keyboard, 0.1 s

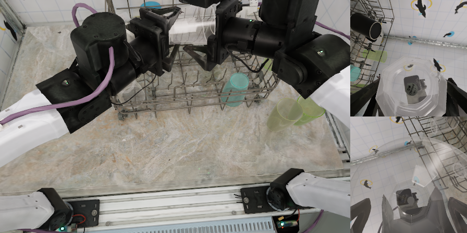R 26 325 362, -82 27 51, 10 94 -33, 96. L 1 334 363, 61 13 78, -1 -99 17, 69. Camera 686, 0 90 44, 100 0 0

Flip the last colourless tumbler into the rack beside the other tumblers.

R> d7 r2 s6 L> a4 f1 s2 x23
